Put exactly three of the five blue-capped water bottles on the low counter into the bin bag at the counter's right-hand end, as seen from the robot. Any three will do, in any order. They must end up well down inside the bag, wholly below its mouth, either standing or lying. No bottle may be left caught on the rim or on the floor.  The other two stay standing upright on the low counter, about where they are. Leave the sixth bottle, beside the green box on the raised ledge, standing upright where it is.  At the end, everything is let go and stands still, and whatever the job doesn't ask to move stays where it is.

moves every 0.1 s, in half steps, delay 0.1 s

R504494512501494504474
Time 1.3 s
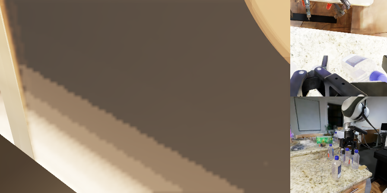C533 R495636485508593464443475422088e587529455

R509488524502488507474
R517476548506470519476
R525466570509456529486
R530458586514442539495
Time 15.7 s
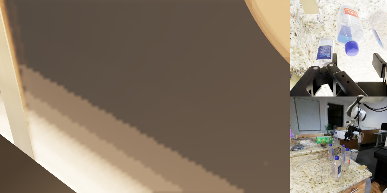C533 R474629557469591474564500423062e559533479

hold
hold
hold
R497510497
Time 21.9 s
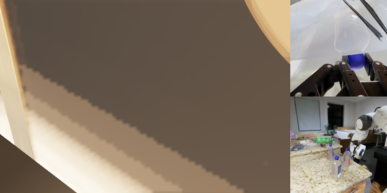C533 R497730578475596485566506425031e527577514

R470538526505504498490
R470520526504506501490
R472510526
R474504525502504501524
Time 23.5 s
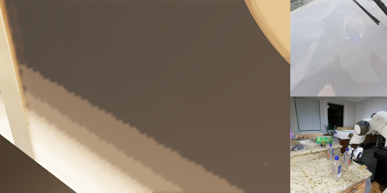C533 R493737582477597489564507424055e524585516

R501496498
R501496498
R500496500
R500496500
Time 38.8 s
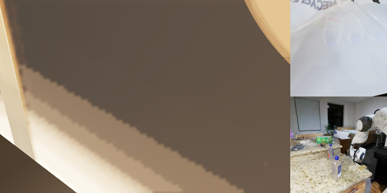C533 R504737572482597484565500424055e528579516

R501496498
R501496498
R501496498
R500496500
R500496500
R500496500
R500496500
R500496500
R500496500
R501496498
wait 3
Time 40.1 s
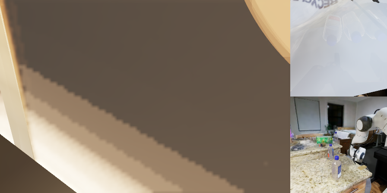C533 R504737572481597484565500424055e528579516

hold
hold
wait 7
R501488503
R502478505
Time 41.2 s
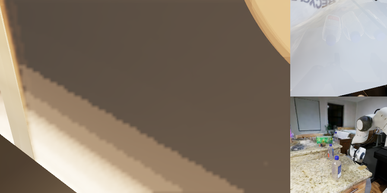C533 R504737571481597484565500424055e528578516

R508444509
R511414512
R514376515
R514348513
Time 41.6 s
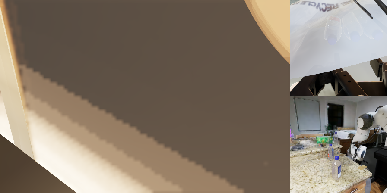C533 R506730574482597484565500424055e530573514

R510330508
R508324501e559382433
R504324493e564386429
R502326488
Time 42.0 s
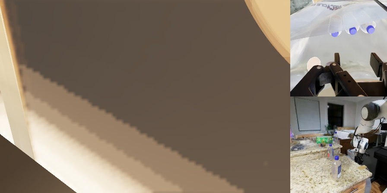C533 R508706578482597484565500424055e536559507

R501328485504502493500
R498332487510502489500
R492346487513502486500
R490360486513502486500
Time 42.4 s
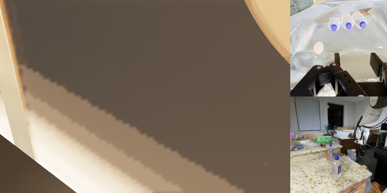C533 R510680579486598486566499424055e546545496

R491386489512502489500
R494406492509502492500
R495434496506502496500
R494454498
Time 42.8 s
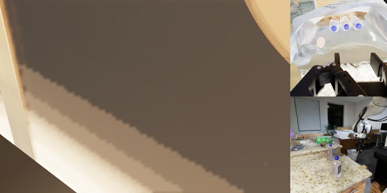C533 R510662577492599492566499425055e554537487

R491476501
R489490502
R489496502
R488498504
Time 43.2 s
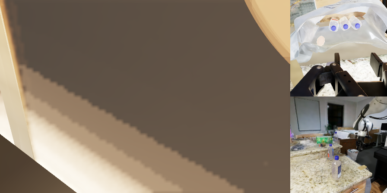C533 R510658577492599492565499424055e557535485

R488496504
R487496506
R491496508
R495498509
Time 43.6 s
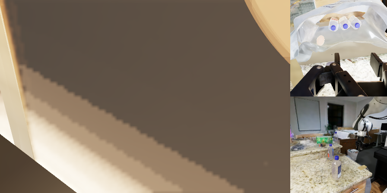C533 R509658576492599492565499424055e557535485

R497498509
R499498510
R499500508
R498502506
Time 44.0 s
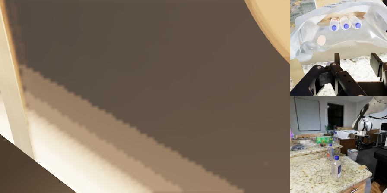C533 R509657576492599493565499424055e557535485

R499504504
R499504502
R499504502
R499504502
R499504502
R499504502
hold
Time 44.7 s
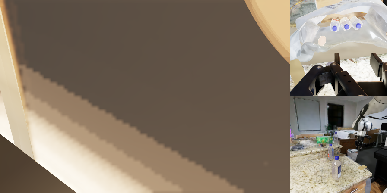C533 R509657577492599493565500424055e556535485

hold
hold
hold
hold
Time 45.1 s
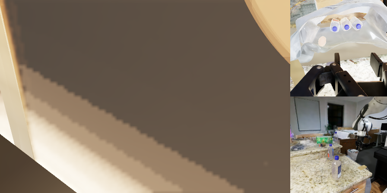C533 R509658577493599493565500424055e556536485

hold
hold
hold
hold
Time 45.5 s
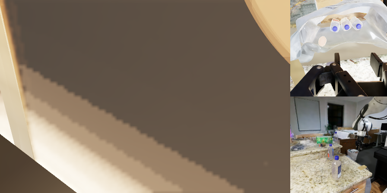C533 R509658577493599493565500424055e556536485

hold
hold
hold
hold
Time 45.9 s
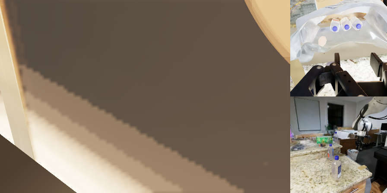C533 R509658577493599493565500424055e556536485

hold
hold
hold
hold
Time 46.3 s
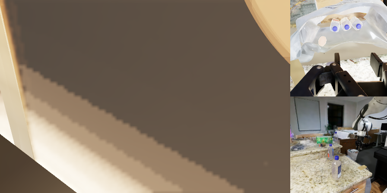C533 R509658577493599493565500424055e556536485

done
